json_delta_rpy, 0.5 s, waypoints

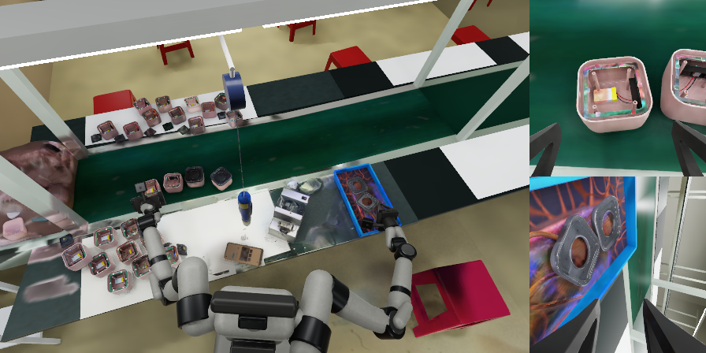R 498 -490 152, 90 14 -42, 41 8 91, 35. L 495 547 85, 76 32 -56, 38 -92 0, 88. Camera -82 -20 1304, 51 3 -86, 8 -100 2

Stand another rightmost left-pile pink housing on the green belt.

{"right": {"position": {"x": 0.0, "y": -0.1, "z": 0.0}, "grip": 0.40}, "left": {"position": {"x": -22.0, "y": -2.4, "z": 24.3}, "rotation": {"roll": 0.2, "pitch": 0.7, "yaw": 1.4}, "grip": 1.00}}
